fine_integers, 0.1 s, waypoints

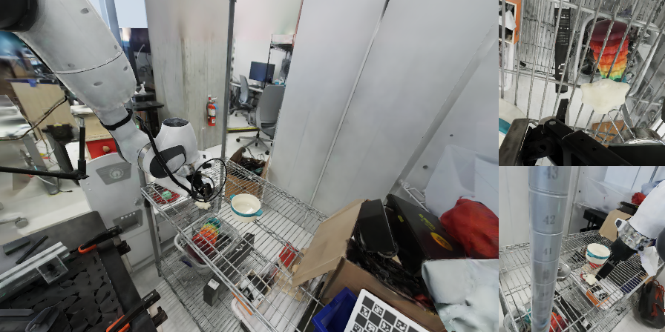R 626 131 79, 23 8 -97, -35 94 0, 88. Camera 318 -395 587, 65 58 -49, 71 -69 12
62647,13143,7855,-5108,28582,547,8817

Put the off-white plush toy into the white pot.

63124,13161,8171,-5125,28500,552,8818
